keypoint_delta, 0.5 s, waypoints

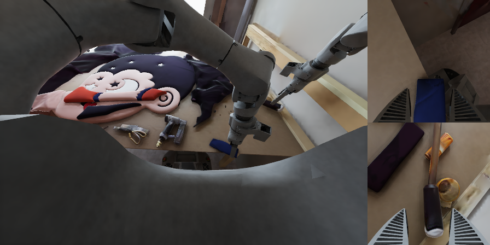R 583 445 516, 7 97 24, 72 -22 66, 83. L 258 521 217, 19 98 -11, -49 0 -87, 79. Base. Head 0 54. Camera 557, 0 80 60, 100 0 0

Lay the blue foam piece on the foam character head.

R500500500496501497503499503 L504514498499501502500500501 B500500500
